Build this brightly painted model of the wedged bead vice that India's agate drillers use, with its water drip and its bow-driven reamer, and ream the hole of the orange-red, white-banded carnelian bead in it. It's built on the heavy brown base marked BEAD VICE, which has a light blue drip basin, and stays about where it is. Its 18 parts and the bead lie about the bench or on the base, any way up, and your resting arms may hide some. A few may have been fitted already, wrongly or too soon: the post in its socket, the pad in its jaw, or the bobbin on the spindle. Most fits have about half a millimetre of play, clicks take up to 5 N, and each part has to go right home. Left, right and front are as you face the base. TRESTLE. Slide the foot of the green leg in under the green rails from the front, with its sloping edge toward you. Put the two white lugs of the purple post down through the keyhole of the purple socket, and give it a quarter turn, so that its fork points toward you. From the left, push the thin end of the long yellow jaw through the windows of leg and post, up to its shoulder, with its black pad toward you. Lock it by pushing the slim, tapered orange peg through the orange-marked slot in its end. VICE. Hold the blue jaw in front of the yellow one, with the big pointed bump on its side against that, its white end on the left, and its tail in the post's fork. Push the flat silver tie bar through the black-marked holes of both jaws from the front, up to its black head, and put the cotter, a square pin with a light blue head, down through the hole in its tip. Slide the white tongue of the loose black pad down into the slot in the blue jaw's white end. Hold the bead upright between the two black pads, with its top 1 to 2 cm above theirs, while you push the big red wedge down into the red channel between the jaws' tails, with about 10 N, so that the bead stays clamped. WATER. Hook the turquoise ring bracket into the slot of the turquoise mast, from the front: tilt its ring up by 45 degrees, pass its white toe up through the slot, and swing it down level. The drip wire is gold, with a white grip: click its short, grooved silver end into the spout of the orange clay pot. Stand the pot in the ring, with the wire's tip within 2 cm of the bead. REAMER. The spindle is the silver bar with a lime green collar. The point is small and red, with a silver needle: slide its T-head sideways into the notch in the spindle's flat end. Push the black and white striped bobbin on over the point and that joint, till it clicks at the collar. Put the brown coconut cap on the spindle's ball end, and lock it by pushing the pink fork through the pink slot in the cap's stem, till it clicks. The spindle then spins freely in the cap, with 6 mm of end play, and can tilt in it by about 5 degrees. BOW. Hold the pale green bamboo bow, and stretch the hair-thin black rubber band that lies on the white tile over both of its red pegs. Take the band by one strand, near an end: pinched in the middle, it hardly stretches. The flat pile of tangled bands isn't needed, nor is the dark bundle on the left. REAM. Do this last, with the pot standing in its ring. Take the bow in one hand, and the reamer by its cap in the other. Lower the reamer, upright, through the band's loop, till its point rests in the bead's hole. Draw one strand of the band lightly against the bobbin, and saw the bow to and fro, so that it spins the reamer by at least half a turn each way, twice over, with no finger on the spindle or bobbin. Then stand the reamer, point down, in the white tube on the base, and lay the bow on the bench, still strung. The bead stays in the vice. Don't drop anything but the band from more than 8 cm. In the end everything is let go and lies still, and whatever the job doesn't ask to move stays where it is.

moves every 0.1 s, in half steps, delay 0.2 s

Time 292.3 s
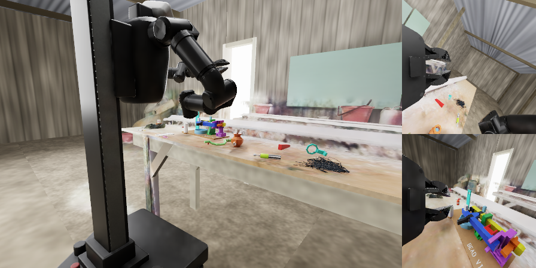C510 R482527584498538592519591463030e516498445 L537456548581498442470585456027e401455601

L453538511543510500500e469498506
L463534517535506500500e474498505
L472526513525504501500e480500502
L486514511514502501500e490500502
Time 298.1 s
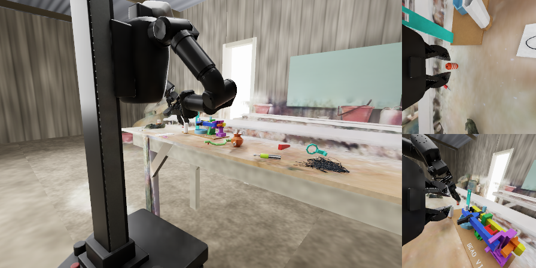C510 R482527584498538592519591463030e516498445 L468555647531586541421499561031e374469597

L500500500500500500485
L500500500500500500485
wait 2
L500482500
L500464500
L500452502
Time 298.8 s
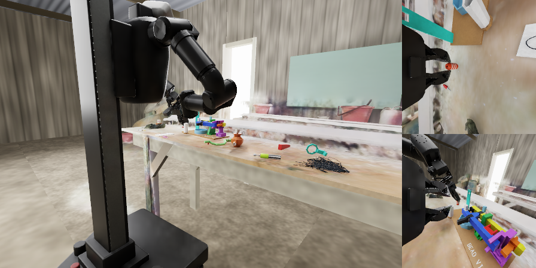C510 R482527584498538592519591463030e516498445 L468555647531586541421499561025e374468598

L501450504
L500468502
L501486504
hold
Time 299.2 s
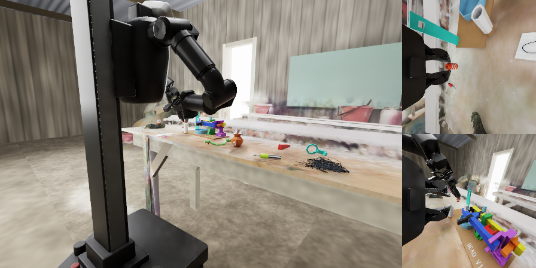C510 R482527584498538592519591463030e516498445 L468547647531586541421499561025e372466599

hold
R518506488497502496500e504494491
R568516459492512487500e516480464
R628526421485522474500e526458432
R666522386479528465500e534436410
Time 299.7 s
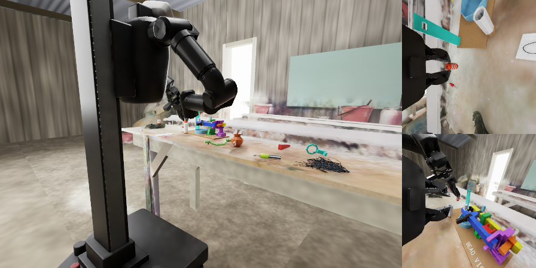C510 R485528582501540592521590461030e517496442 L468546647531586541421499561025e372465599

R680504365478528459500e541414403
R668476363479524455500e542396411
R641454374481520455500e539390428
R605442399484512460500e533396449
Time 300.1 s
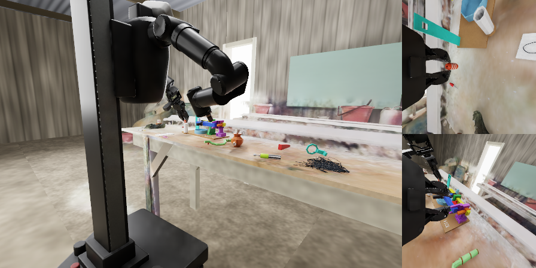C510 R519530558530548583534576444030e524483427 L468546647531586541421499561025e372465599

R568446430488506470500e526414467
R537462460495504483500e515446485
R511486484499502494500e507478495
R501498496
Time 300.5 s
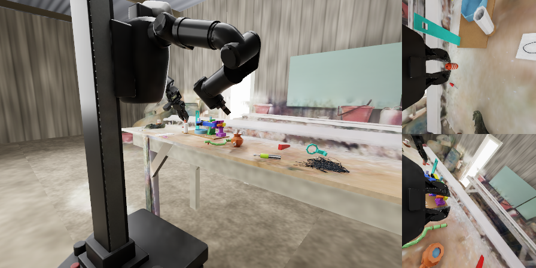C510 R539519540548545575546560434030e530464417 L468546647531586541421499561025e372465599

hold
hold
hold
hold
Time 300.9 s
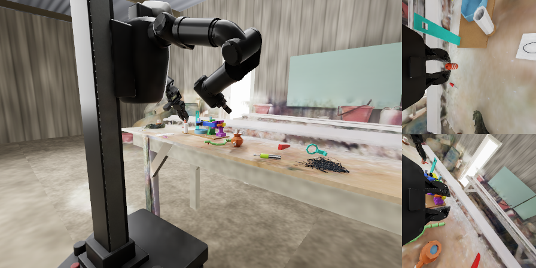C510 R540518539550544575547559434030e531462416 L468546647531586541421499561025e372465599

R509508494498500498500e502496498
R534528477495504493500e499494496
R568554453491508483500e496492491
R592574428488508478500e493490487
R608584402483508473500e493486483
R618582380477506466500e493484483
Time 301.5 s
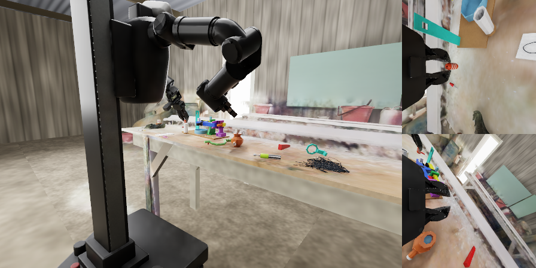C510 R549524533555543571549553431030e530461415 L468546647531586541421499561025e372465599

R613576367475500464500e495482485
R604564360475496464500e495482487
R589548365473492464500e496484489
R571536377474488468500e496484491
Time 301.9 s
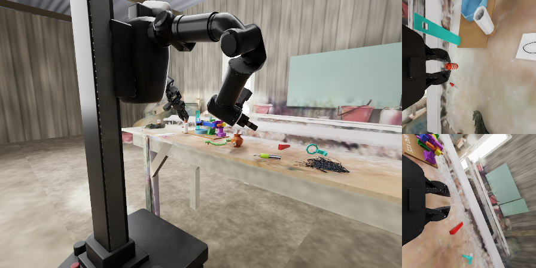C510 R572539509566537565558530424030e529458412 L468546647531586541421499561025e372465599

R556522398477486474500e499486492
R538514422480488481500e499490494
R522506453488494488500e499494496
R508504480495498495500e500498498
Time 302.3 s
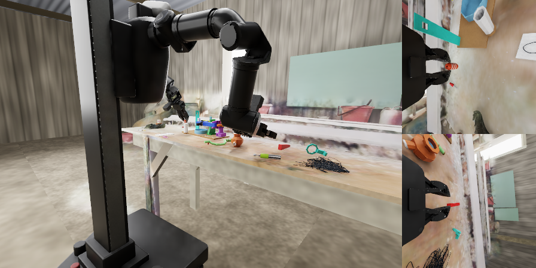C510 R585545487568534565568504427030e529455410 L468546647531586541421499561025e372465599

R501502496
hold
hold
hold
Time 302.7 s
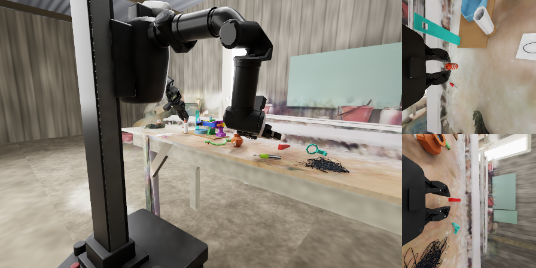C510 R587546483568534565569499428030e528455410 L468546647531586541421499561025e372465599

R512514512e492520500
R540546539500498498500e476566502
R560566570e466602516
R556550569504502499500e475590527
R532514541e489542518
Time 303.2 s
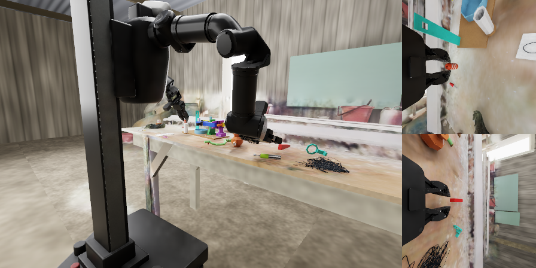C510 R591554488567535565570498429030e526461410 L468546647531586541421499561025e372465599

R514496512
hold
hold
hold
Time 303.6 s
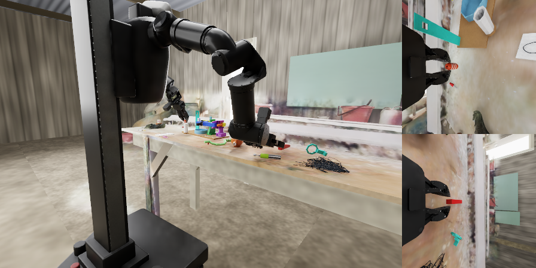C510 R596558495568534565570499428030e523471413 L468546647531586541421499561025e372465599

R507502503500500500510
R509504506500500500510
R510504508500502498508
R510504508
R509504506
R507502507
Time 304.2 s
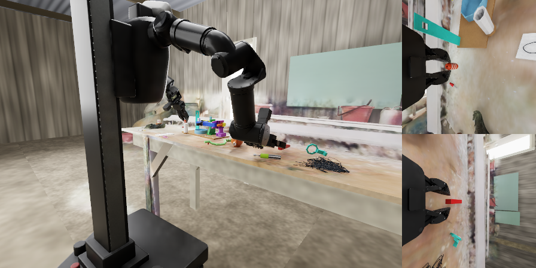C510 R598559496568534565569499428039e523472414 L468546647531586541421499561025e372465599

R507502507
R507502507
R507502507
R505502505
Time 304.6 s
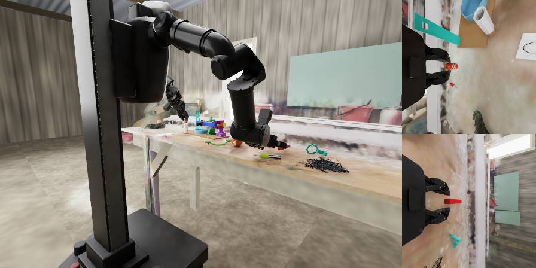C510 R599559497568533565569498428040e522474414 L468546647531586541421499561025e372465599

R505502505
R507502505
R507502507
R507502507
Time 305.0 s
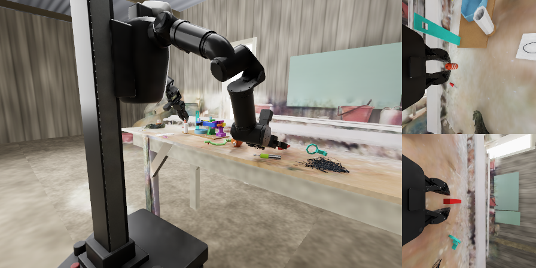C510 R600560498568533565569498428040e522475415 L468546647531586541421499561025e372465599

R505502507
R507502507
R505502503
hold
